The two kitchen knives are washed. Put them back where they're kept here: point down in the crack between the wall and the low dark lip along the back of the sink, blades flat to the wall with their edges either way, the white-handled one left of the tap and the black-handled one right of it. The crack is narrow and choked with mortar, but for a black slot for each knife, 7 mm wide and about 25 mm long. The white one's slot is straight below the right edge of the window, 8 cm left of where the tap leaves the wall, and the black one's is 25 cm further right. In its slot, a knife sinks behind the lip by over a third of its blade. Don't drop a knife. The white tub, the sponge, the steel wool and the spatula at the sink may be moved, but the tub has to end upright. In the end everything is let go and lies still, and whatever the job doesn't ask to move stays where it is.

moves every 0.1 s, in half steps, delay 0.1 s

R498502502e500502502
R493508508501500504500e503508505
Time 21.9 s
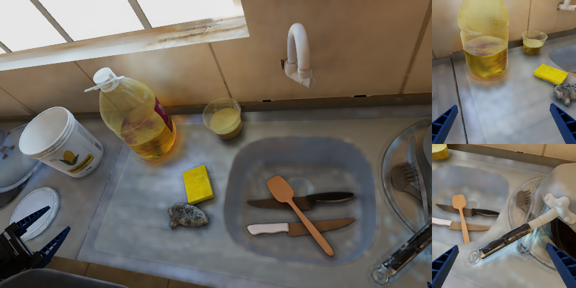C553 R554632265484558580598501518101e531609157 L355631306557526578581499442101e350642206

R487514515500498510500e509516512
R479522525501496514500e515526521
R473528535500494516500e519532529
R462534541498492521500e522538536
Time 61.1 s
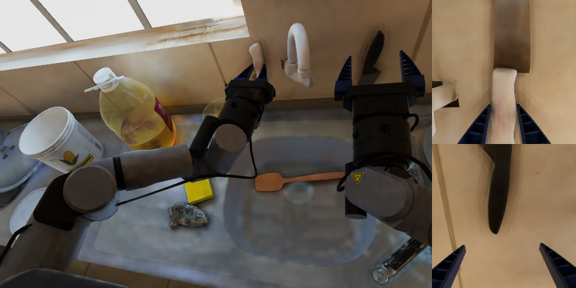C553 R549610364522492597403504523085e556584244 L490627393533513594406499533027e415593298

L498514500
L498512502
L498512502
L498512500
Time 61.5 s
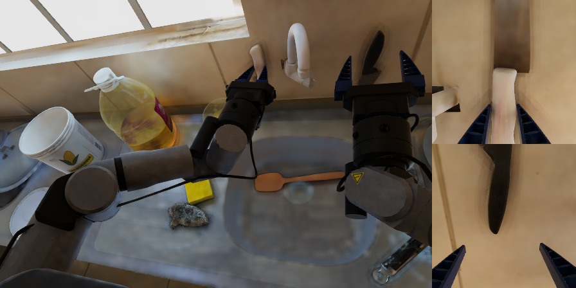C553 R549610364522492597403504523085e556584244 L490628393533514593406499533027e415593298

L496510501
L496508501
L496506501
L498506500
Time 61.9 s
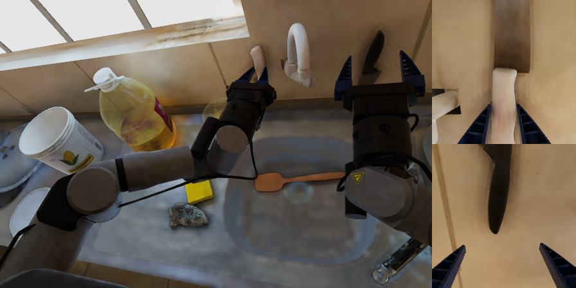C553 R549610364522492597403504523085e556584244 L491629393533514593406499533027e416594298

L498504500
hold
hold
L498502500500500500540
L498500500500500500540
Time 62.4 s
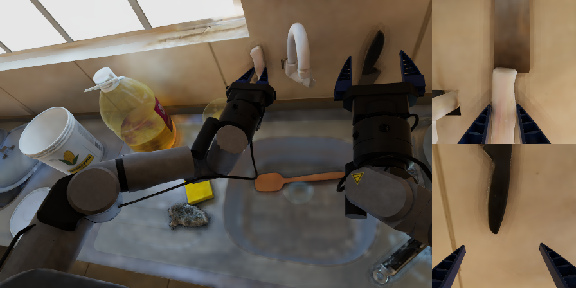C553 R549610364522492597403504523085e556584244 L490630393533514593406499533030e416594298

L498500500500500500538
L500498498500500500518
L501496496
L501494494
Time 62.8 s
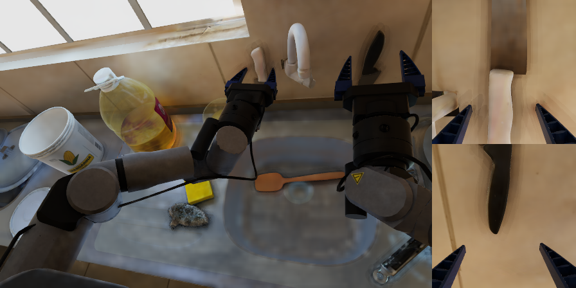C553 R549610364522492597403504523085e556584244 L490630393532515593406499533070e415594298

L498482482
L496474472
L493456448500500500510
L488444429500500500510
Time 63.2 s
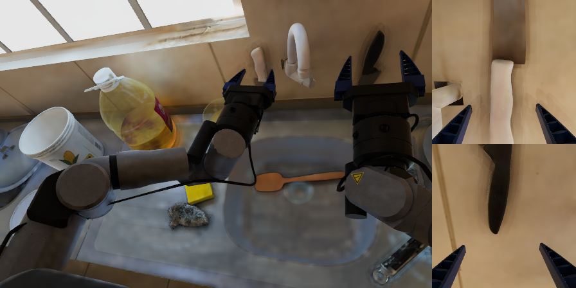C553 R549610364522492597403504523085e556584244 L489627388532515594405499532072e412590299

L493444434502502500511
L496454446502502500506
L497474470
L502488489
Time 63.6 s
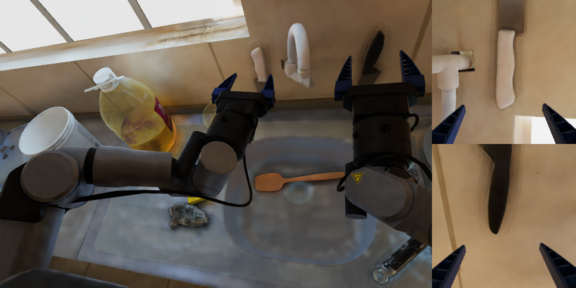C553 R549610364522492597403504523085e556584244 L487618377532515594405499532085e407581300

hold
hold
hold
hold
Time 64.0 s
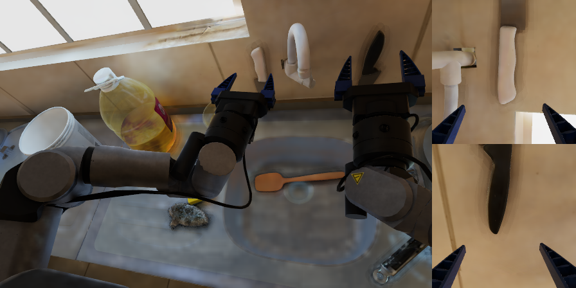C553 R549610364522492597403504523085e556584244 L487618376532514594405499533085e407580300

hold
hold
hold
hold
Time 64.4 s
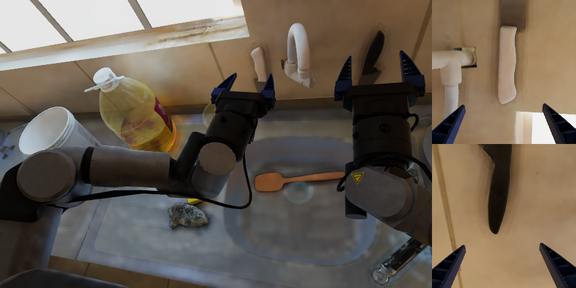C553 R549610364522492597403504523085e556584244 L487618376532514594405499533085e407580300

hold
hold
hold
hold
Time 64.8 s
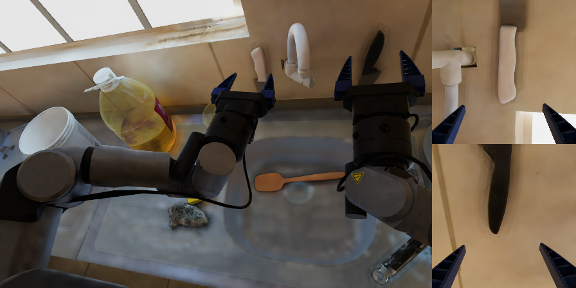C553 R549610364522492597403504523085e556584244 L487617376532514594405499533085e407580300

done
